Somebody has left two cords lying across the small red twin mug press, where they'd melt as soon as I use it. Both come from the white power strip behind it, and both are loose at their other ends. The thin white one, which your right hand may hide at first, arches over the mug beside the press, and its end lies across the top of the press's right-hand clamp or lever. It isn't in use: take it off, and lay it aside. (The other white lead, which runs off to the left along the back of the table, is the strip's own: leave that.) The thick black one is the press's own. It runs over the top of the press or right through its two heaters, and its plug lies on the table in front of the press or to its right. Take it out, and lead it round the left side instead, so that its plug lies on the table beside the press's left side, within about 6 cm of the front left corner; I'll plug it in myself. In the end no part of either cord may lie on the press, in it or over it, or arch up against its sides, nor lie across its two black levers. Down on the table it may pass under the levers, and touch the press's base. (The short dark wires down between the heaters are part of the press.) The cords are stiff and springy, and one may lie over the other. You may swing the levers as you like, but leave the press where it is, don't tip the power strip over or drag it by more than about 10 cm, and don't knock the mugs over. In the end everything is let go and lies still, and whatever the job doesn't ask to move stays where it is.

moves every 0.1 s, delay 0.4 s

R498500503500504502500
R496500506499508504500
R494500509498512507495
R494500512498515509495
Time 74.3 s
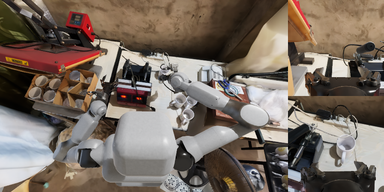C568 R544728385489581558599502517088e620647286 L444730389516527595599496484088e382739249

R494500513498516509493
R493500513498516509495
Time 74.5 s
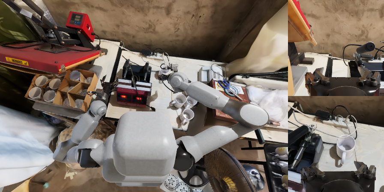C568 R543728386490581558599505511088e619646288 L444730389516527595599496484088e382739249

R493500513498516509494
R494500512497517509500
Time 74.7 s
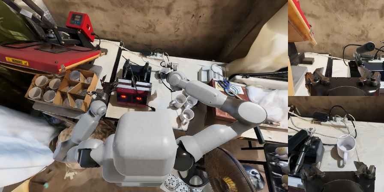C568 R542728388490581557599510503086e617646290 L444730389516527595599496484088e382739249

R494500512497517509494e498526519
R493500513498516509500e503543520
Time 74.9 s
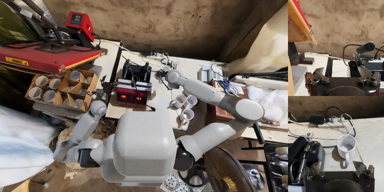C568 R540728390491582557598516491082e615645293 L444730389516527595599496484088e382739249

R492502512498516511494
R492501512498517511500
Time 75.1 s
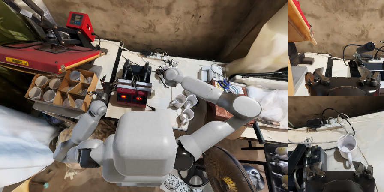C568 R539728393493582556594524476078e613646297 L444730389516527595599496484088e382739249

R492501512497517510494e493534519
R491502511497516510500
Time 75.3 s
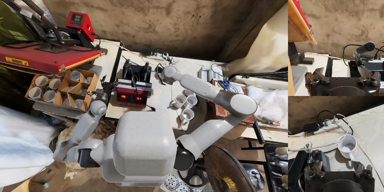C568 R537728395495583556589529465074e613652300 L444730389516527595599496484088e382739249

R492501512498517510494
R492501512498517510500
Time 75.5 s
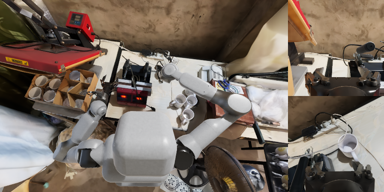C568 R536728397496583556582535454071e612660304 L444730389516527595599496484088e382739249

R491501512497516510494e487522516
R493501512497516510495e487521515
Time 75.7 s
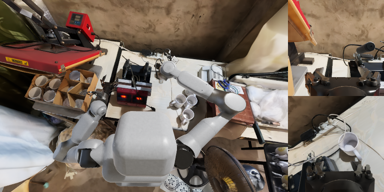C568 R534728400496584554573540444068e611665307 L444730389516527595599496484088e382739249

R492501513497517510493
R493501512497517509495
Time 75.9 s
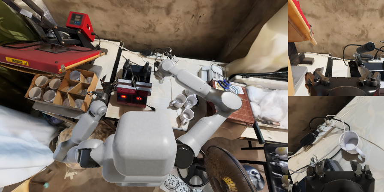C568 R532728402497584554563544435065e608669310 L444730389516527595599496484088e382739249

R494501510498513507495
R496501508499510506500e490521509
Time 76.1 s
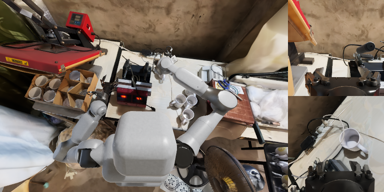C568 R531728404497585553554545429063e606672313 L444730389516527595599496484088e382739249

R497501504499505503500e493519506
R497503500
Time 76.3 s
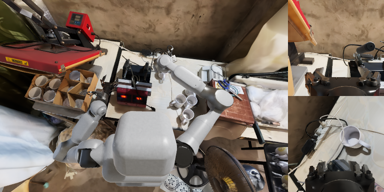C568 R529728407498586551539548421058e603674316 L444730389516527595599496484088e382739249

hold
hold
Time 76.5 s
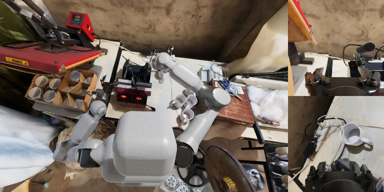C568 R528727409498586551531549419056e601677318 L444730389516527595599496484088e382739249

hold
R500509506499501501494
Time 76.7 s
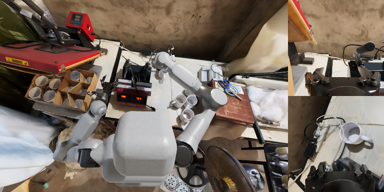C568 R527728409498586550530549418056e600679318 L444730389516527595599496484088e382739249

R500518511499502501494
R499529517499503501487
R499535520499503501490e487525507
R500533518498503501488e487525506
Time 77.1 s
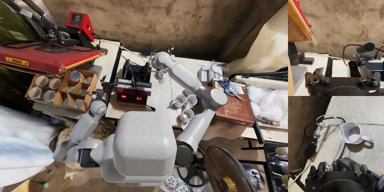C568 R527728409498587550530548418054e600680319 L444730389516527595599496484088e382739249

R499527514498502502492
R500512509500501501460
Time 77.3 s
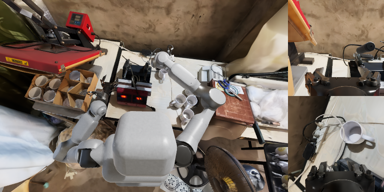C568 R527733413498587550528548417048e598683320 L444730389516527595599496484088e382739249

R501504503500501501463
R500500501500500500475
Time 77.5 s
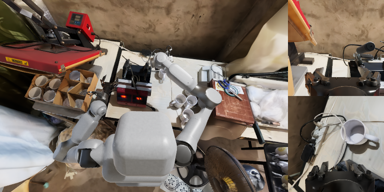C568 R527741416498587548526547416040e595687321 L444730389516527595599496484088e382739249

R500500501500500500494
hold
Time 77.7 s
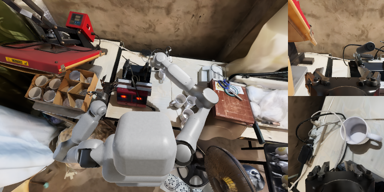C568 R527744418498588548525547415026e594689322 L444730389516527595599496484088e382739249

hold
hold
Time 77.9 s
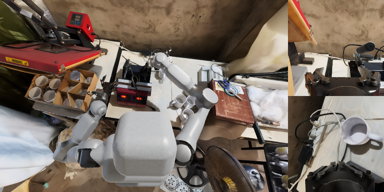C568 R527744419498587548524548415004e594690322 L444730389516527595599496484088e382739249

R504493500
R509486500
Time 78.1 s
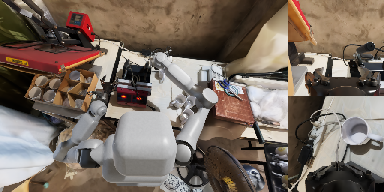C568 R527744419498587548524547415004e594690322 L444730389516527595599496484088e382739249

R518472500
R524462500
R521465501
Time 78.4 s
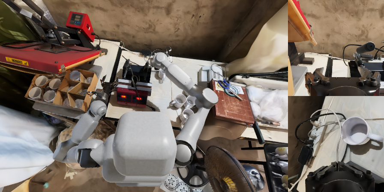C568 R527743418498588548525547415004e594689321 L444730389516527595599496484088e382739249

R515474501
R507489500
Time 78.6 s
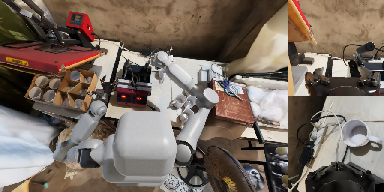C568 R530740418498588547525546415004e596687321 L444730389516527595599496484088e382739249

R503494501
R501498500
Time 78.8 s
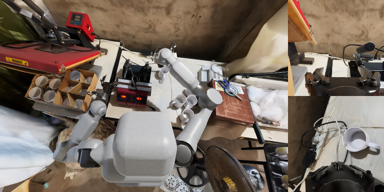C568 R534733418498588548525547415004e597685320 L444730389516527595599496484088e382739249

hold
hold
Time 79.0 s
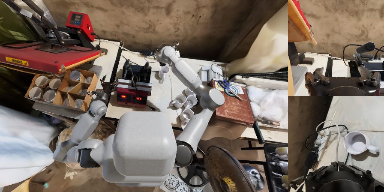C568 R536730418498588548525547415004e599683319 L444730389516527595599496484088e382739249

hold
hold
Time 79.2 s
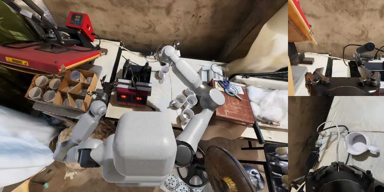C568 R536729418498588548525547415004e599683319 L444730389516527595599496484088e382739249

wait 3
R507501501500497498497 L505498495498503501500
R514502502501494496497 L510496490496505502500
R526503505502490493497 L517489483494509504495e476473514
R532504506502486491497 L523486477491513505495e467460521
R536505506502485489497 L525483475491514507492
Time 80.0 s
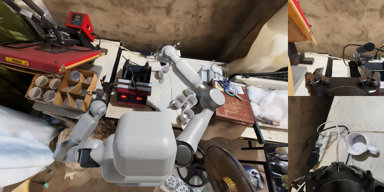C568 R537729418498588548527547416004e600683318 L445730388517529594598496483088e382739249

R537505507502485489497 L526482475491514507495
R536505507502485489497 L525486475492515508494e465424526
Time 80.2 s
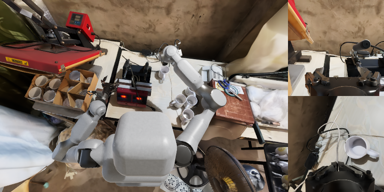C568 R540729419498587549532547418004e601683317 L448730386521532592598496479088e380737250

R536505507502485490497 L523488476494516510500e473423522
R534508507502485490497 L523493475495516510495
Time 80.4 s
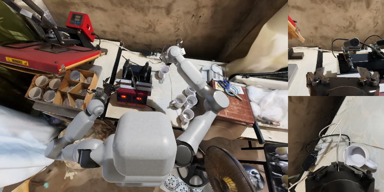C568 R547730420499587550544545423004e604682315 L453728381529540587595497470084e373728254

R535510507502485489497 L522494476496516511500
R532514506501485489497 L523497477497516511495
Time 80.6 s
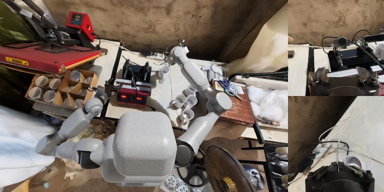C568 R554731422500586551557542429004e607682312 L459725376536548580592498460080e366715260

R530517505501485489497 L522497477497517512500e499436518
R528521504501485489497e508492491 L523499474497518513495e503432518
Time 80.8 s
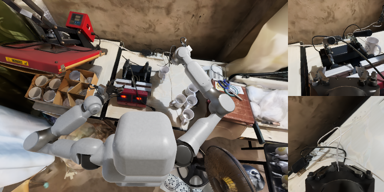C568 R563732424500585553570538439004e610681309 L465724369543555572585503447076e360698265

R527526503500485489497e507490492 L523500473498520515500e507425518
R526528503500485488497 L523501472498522516500e513421520
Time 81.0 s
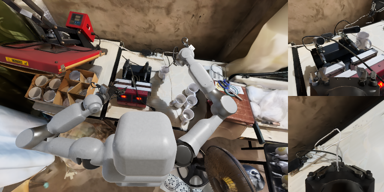C568 R569734425501584554579533448004e612681307 L470723365546559566579506439074e359689268

R523530503500486488497 L522502471499523517500e518419520
R519537502500486488497e500494499 L519503474500522518500e522422519
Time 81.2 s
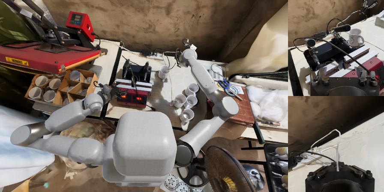C568 R574738426501583556587527458004e614680305 L474723362549562561573509433071e359680271

R517541501499485488497e499490502 L516504477501520518500e526431519
R519540501499485487497 L515503483501517514494
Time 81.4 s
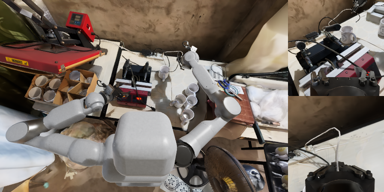C568 R580742428502583556593519469004e615679303 L480723357552566554565512424069e361671275

R517539503500486487497 L519505483501516511494
R512543501499487489497 L520507484501516511494e530462521
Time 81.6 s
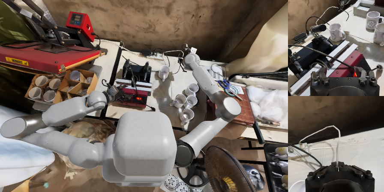C568 R583749429502582557597512479004e615678303 L485724351552572545550517415069e364658279

R511545500499489491497e491494511 L522508483501516511500e536458521
R507535500499494495497e490489512 L521512485501516511500
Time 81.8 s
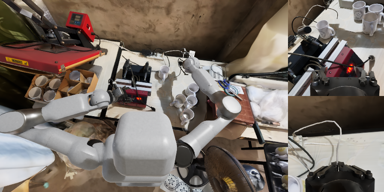C568 R587755429504582557599505487004e615677303 L487725348550577541540521411068e368649282

R505524499499498497497 L522514484502517510500
R500510502500499499532 L524518485502517510500e547468523
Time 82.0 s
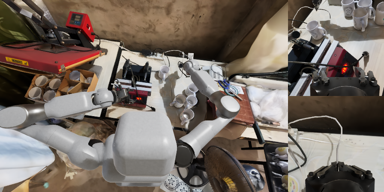C568 R590764430505581558600494500004e614678304 L493727343548581533524524406063e375640287

R498506500500499500532 L526522485502516510500e555466523
R498495494500499500530e501486499 L524528489503516510495
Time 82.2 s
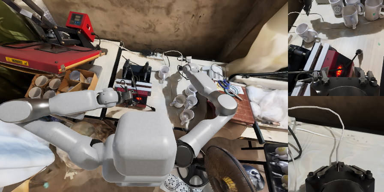C568 R591771430505581558600491504004e613678306 L496728341546584530515526405062e380635291

R498487488500500500513e504479494 L526532489504517509495
R497470480500499500513 L527536489503517509495e565487526
